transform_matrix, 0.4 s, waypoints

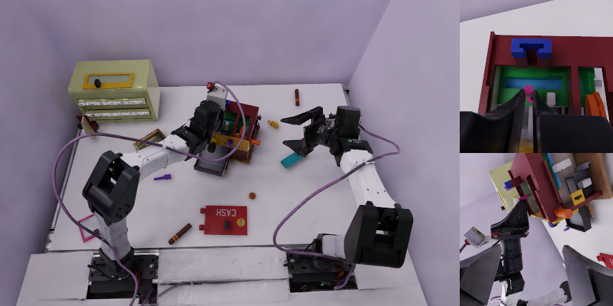R 354 -213 223, 66 57 -49, -48 -18 -86, 75. L 461 2 174, 89 -28 -37, -30 -95 -1, 10. Camera -156 -6 958, 51 -3 -86, -4 -100 1
right matrix: 0.579 -0.479 0.660 0.354 -0.800 -0.178 0.572 -0.213 -0.156 -0.860 -0.486 0.223; gripper: 0.075
left matrix: 0.355 -0.299 0.886 0.461 -0.118 -0.954 -0.275 0.002 0.927 -0.006 -0.374 0.174; gripper: 0.010

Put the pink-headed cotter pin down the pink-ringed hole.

right matrix: 0.578 -0.478 0.661 0.355 -0.801 -0.179 0.572 -0.213 -0.155 -0.860 -0.486 0.223
left matrix: 0.378 -0.308 0.873 0.459 -0.121 -0.951 -0.283 0.000 0.918 0.001 -0.397 0.167; gripper: 0.000
